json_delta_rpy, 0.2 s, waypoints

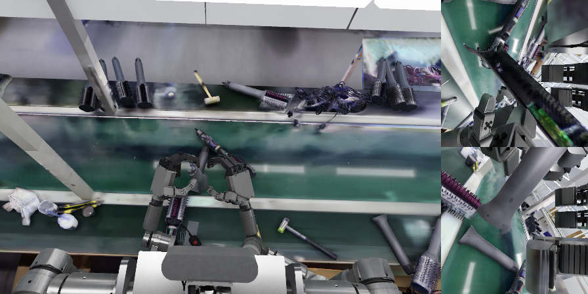R 410 12 228, 23 87 -44, -97 17 -19, 62, tips -59 -56 143, -75 -126 141, -52 -147 140, -6 -90 65. L 402 74 271, 6 -93 -35, 99 0 17, 28, tips -56 91 120, -64 135 124, -33 138 122, -11 105 33. Camera -14 -9 1227, 48 -1 -87, 3 -100 2

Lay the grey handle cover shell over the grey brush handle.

{"right": {"position": {"x": 0.8, "y": 4.8, "z": -2.5}, "rotation": {"roll": 0.1, "pitch": 0.1, "yaw": 0.1}, "grip": 0.51, "thumb": {"thumb_x": 0.2, "thumb_y": -0.2, "thumb_z": -0.1}, "index": {"index_x": 0.1, "index_y": 0.1, "index_z": -0.1}, "middle": {"middle_x": 0.5, "middle_y": 0.9, "middle_z": -0.3}, "ring": {"ring_x": -0.1, "ring_y": 0.2, "ring_z": -0.8}}, "left": {"grip": 0.20, "thumb": {"thumb_x": 0.3, "thumb_y": 0.1, "thumb_z": -0.1}, "ring": {"ring_x": -0.1, "ring_y": 0.0, "ring_z": -0.3}}}
